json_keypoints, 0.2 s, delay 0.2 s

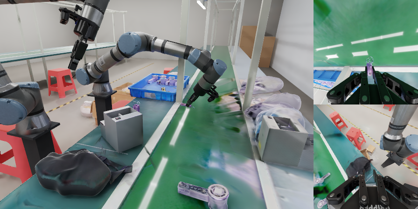R 330 -350 349, -21 -44 -87, -74 65 -15, 31. L 685 177 56, -50 26 -83, -25 -96 -15, 17. Camera 835 -917 477, -29 89 -36, 95 31 1
{"right": {"points": [356.1, -296.6, 453.4, 349.6, -366.3, 352.6, 311.3, -332.8, 345.0]}, "left": {"points": [744.6, 145.1, 155.0, 680.1, 158.9, 53.1, 689.4, 194.7, 58.9]}}

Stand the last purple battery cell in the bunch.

{"right": {"points": [356.3, -296.5, 453.2, 349.7, -366.4, 352.5, 311.2, -332.6, 344.9]}, "left": {"points": [694.5, 121.8, 198.7, 644.5, 138.8, 90.5, 655.2, 155.7, 90.1]}}
